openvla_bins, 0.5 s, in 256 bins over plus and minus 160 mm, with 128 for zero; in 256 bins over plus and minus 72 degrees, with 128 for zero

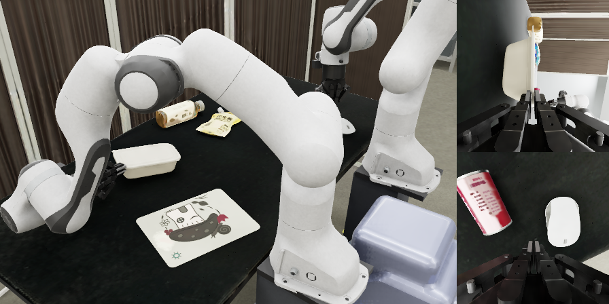R 350 -146 1547, 3 93 36, 97 -11 20, 2. L -305 48 1274, 58 -32 75, 5 -90 -43, 5. Camera 781, 0 -85 -53

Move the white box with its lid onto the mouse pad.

136 125 136 129 123 126 95 144 127 103 128 124 126 1
